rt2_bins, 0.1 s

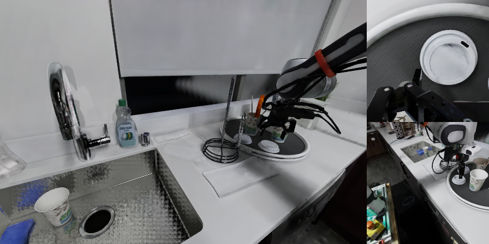R 615 -110 72, 0 0 -100, 58 82 0, 88. Camera 230 516 406, 84 -36 -42, -37 -93 5

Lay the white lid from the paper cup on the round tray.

0 128 128 134 128 128 128 0
